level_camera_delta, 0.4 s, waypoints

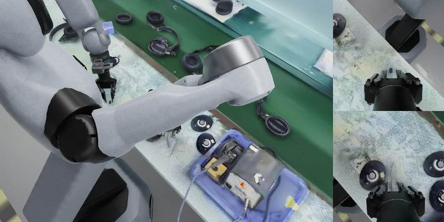R 7 959 494, -1 99 14, 100 0 4, 30. L -259 960 670, 1 97 -26, -100 0 -3, 28. Camera 971, 0 84 54, 100 0 0

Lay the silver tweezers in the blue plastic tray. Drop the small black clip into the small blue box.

R501501500500500499470 L500501501500499500472
